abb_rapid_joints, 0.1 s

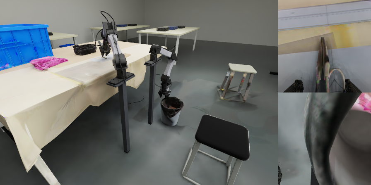R joints -104 203 87 26 3 4, -61 -420 281, -6 4 -100, -95 30 7, 81. L joints -36 148 130 -45 -10 -21, 502 -104 775, 45 -12 -89, -24 -97 1, 40. Camera -564 879 1143, 47 -73 -50, -84 -54 0
T_ROB_R: MoveAbsJ [-104.2,203.5,86.7,25.7,3.1,3.6], vmax, fine, tool0;
T_ROB_R: g_MoveTo 80.9;
T_ROB_L: MoveAbsJ [-36.4,148.5,129.8,-45.2,-10.1,-20.5], vmax, fine, tool0;
T_ROB_L: g_MoveTo 40.0;

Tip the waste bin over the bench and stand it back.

T_ROB_R: MoveAbsJ [-103.4,208.3,94.1,24.0,3.4,3.8], vmax, fine, tool0;
T_ROB_R: g_MoveTo 78.0;
T_ROB_L: MoveAbsJ [-37.4,143.5,127.4,-50.1,-9.6,-19.2], vmax, fine, tool0;
T_ROB_L: g_MoveTo 44.1;
